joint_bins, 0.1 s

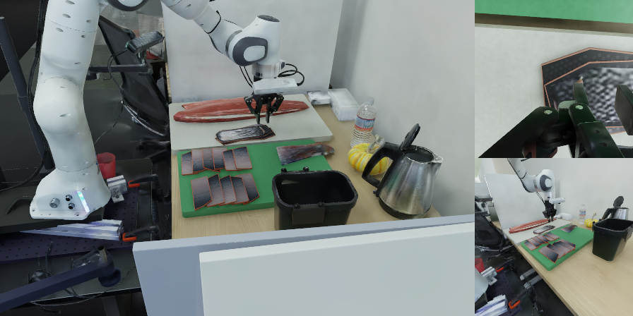R joints 9 20 8 -114 -2 135 -75, 583 181 92, 0 0 -100, -100 -4 0, 29. Camera 285 -944 741, 15 81 -57, 98 -18 0

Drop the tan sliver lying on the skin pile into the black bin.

129 129 128 129 128 128 128 87
